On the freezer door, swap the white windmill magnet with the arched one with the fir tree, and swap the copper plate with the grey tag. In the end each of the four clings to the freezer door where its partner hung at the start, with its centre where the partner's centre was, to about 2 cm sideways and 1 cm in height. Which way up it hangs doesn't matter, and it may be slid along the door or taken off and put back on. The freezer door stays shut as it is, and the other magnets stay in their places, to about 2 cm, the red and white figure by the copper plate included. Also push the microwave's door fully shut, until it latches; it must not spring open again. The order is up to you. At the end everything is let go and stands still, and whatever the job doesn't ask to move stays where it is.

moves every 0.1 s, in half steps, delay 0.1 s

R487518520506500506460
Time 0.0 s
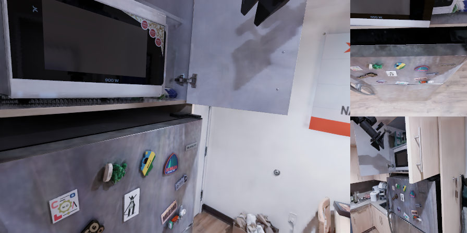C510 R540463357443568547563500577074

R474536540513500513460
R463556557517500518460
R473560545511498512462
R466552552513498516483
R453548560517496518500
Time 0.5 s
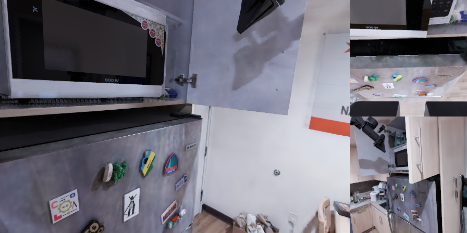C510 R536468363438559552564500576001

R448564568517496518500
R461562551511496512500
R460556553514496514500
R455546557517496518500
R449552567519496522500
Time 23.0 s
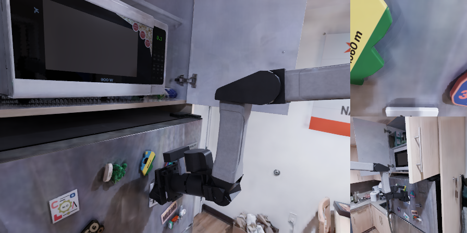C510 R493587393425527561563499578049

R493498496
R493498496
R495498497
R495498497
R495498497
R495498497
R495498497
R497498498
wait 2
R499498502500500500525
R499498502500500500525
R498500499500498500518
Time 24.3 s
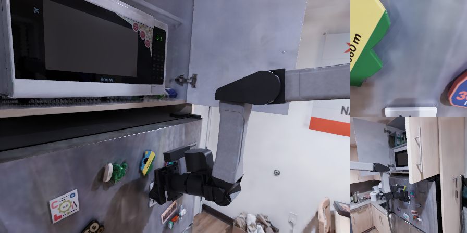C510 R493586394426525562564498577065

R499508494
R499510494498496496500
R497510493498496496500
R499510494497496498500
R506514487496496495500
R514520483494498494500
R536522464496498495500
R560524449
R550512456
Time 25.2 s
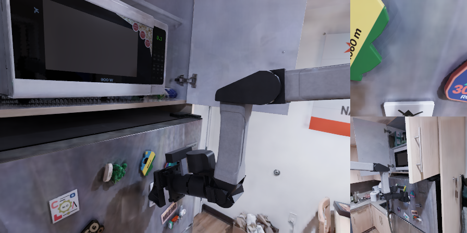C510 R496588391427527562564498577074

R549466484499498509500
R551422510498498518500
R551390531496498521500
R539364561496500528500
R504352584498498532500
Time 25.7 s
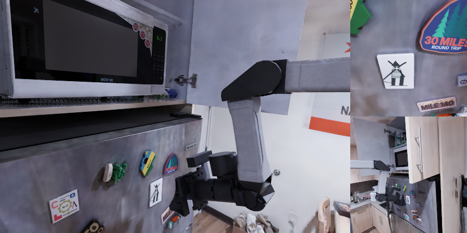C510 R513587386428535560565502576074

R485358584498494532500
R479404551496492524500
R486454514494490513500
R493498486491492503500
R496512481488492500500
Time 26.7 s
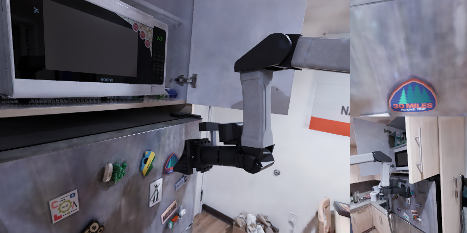C510 R512567400423523560563513576074

hold
R498494503
R497492505
R497492505
R497492505
R497492505
R497492505
R498494503
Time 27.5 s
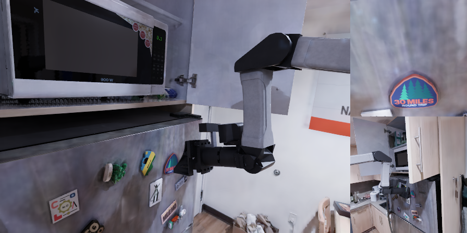C510 R513568399423525559563514576074

R498494503
hold
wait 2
R487496516
R478492526502500501500
R473490530
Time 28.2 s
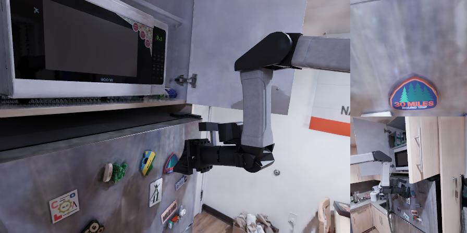C510 R512567400423525559563514576074

R472488532
R476494525
R478496522
R483498515
R486496514
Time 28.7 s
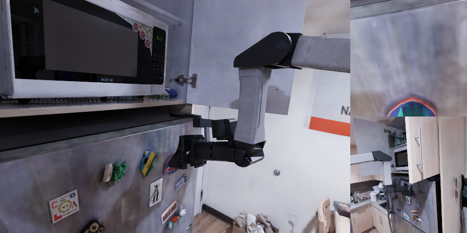C510 R508566405423523559563514576074

R485496516
R481492518
R482490517
R486492514
R487494513
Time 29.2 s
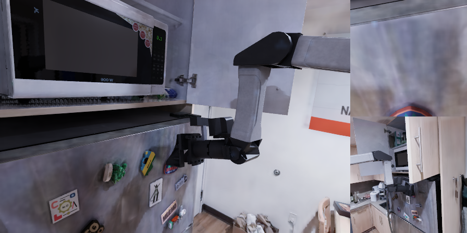C510 R506565407423524559563514576074

R488494511
R489492509
R491494506
R491494506
R491494506
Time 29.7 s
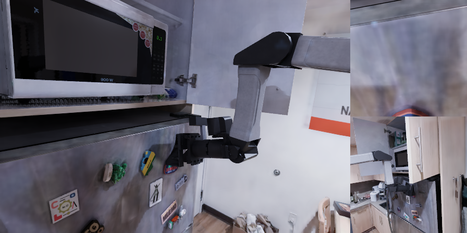C510 R506565408423524559563514576074

R491494506
R491494506
R493496503
hold
hold
hold
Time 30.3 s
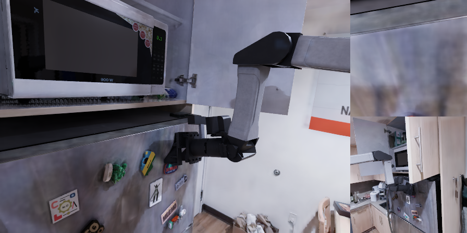C510 R504564408423523559563514577074

hold
hold
R502500501502500501476
R502500501502500501476
R502500501502500501488
R502500501502500501491
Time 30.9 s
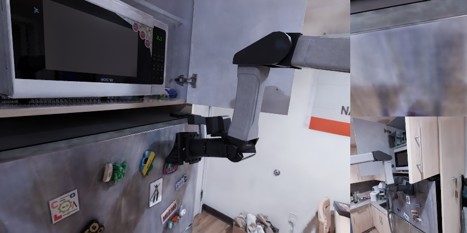C510 R504564408423524559563514577059

R502500501502500501491
R502500501502500501491
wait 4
R511510491499500497490
R519520479496500495490
R536520459499500497490
R552518439502500501490
R537534419
R505536420
R473528425
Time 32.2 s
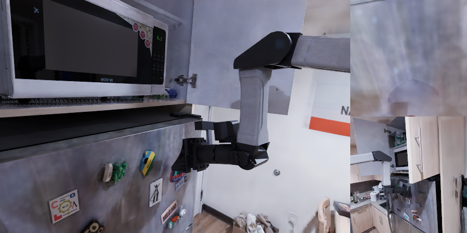C510 R509567400423525559563514577059

R466544418
R471560416497504498490
R477562430495508497490
R472556441498510499490
R466548449499510502490
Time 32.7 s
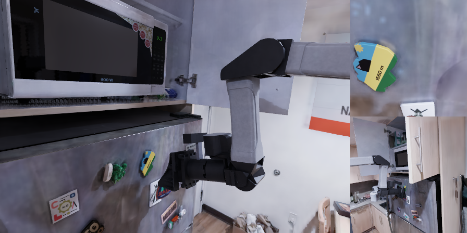C510 R499573384420524555559513579059

R469548453501510503490
R486542467499510502490
R492540476498510499490
R497540483497510498490
R494538487497508498490
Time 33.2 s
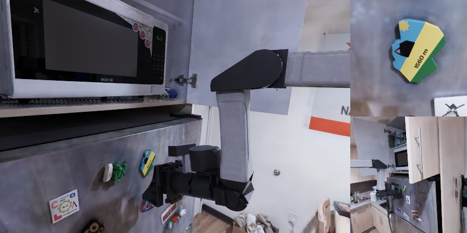C510 R490578377420521557560514579059

R494544480496506495490
R503552478493506493490
R510556478492506490490
R516558479491506489490
R515556481493506488490
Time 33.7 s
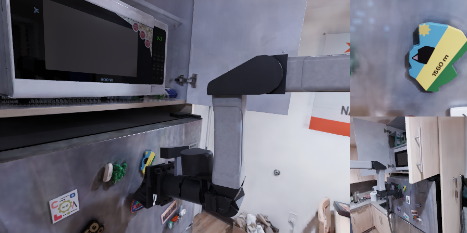C510 R484578375420517558560514579059

R512554482493504488490
R512554482493504488490
R518552483493504488490
R523550487492504490490
R528550487492504490490
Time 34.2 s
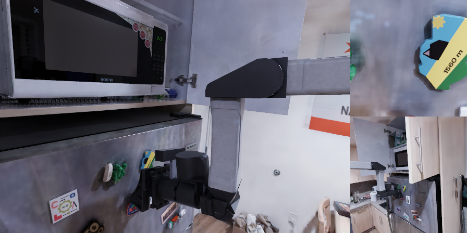C510 R482579374421518558560514578059

R528550487493504488490
R527548489493504488490
R527546489493504488490
R524542489494502491490
R515528491494502494490
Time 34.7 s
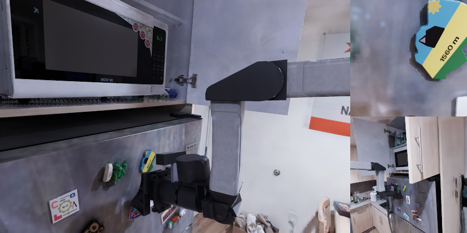C510 R484582373422521559562514577059

R506510494
R498496499
R496490502
R496492502
R496492502
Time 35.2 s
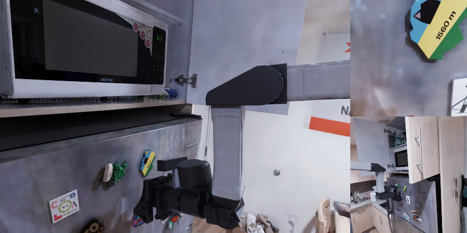C510 R486586372423524559563514576059

R496492502
R496492502
R496492502
R498492503
R498492503
R496492502
R485490509
R474488514
R466486518
R465486520
R470490516
R477496513
R481496511
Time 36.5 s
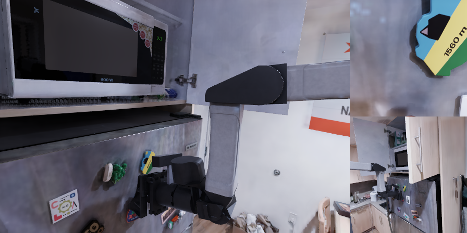C510 R481584374423522559563514577059

R482496510
R487498508
R487498508
R487498508
R487496508
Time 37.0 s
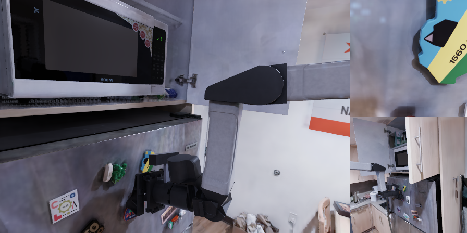C510 R480584375423523559563514577059

R487496508
R488496507
R491498506
R494502506
R498506503
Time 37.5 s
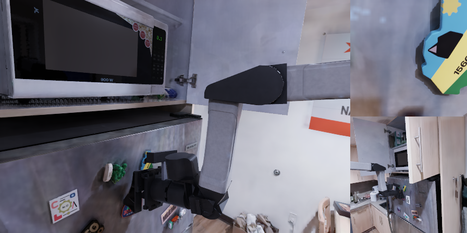C510 R478582376422521559562515577059

R497506501
R499506502
R499506502
R499504502
hold
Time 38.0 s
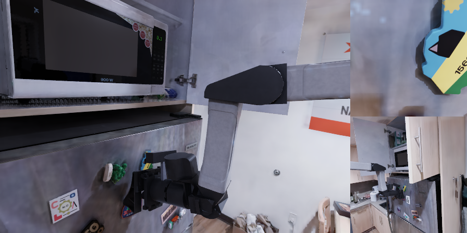C510 R478583376423523559563514577059

hold
hold
hold
R500498500502500501516
R500498500502500501516
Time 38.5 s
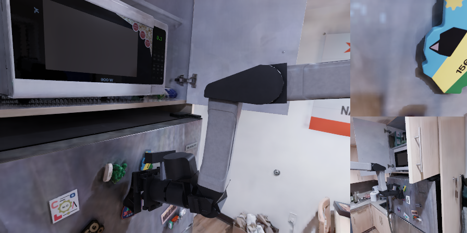C510 R478583376423524559563514576060

R500498500502498501512
R497494501
R497492501
R496492499
R497492501
R505498496502500501500
R513504492
R540508479
R566510465
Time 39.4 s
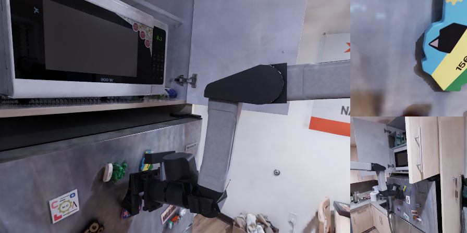C510 R478584376423525559563514576074

R561510469
R557494497503500495495
R554476526504498491495
R543472526504496491500
R541472546504498486500
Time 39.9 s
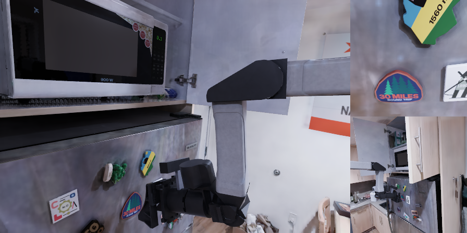C510 R492588371425532558564511576068

R533480548504496483500
R534492539502494479500
R531506523499494480500
R528518516495494478500
R527524510494494477500
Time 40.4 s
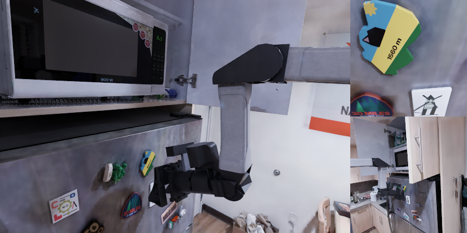C510 R496582382427534559565506576068

R523522513494494477500
R520516518496496481500
R514510519497496483500
R508506520497496486500
R506502520498496489500
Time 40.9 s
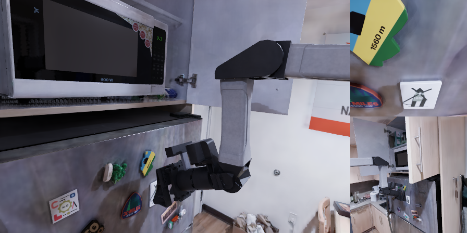C510 R499585384430543557564502577068

R503498524499496490500
R501496520501498491500
R500498514500498493500
R500498507
R501498506
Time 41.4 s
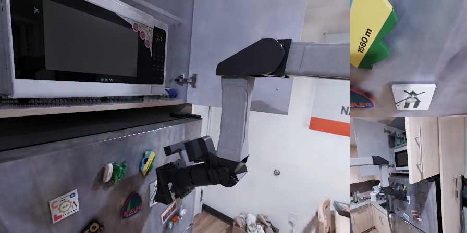C510 R500585387431546556563500577068

R501496506
R498496506
R498494506
R498496506
R499498504
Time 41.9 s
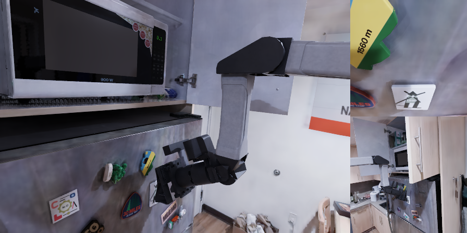C510 R500585387432547556563499578068

hold
hold
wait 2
R489496509
R481492518503500499500
R480492520
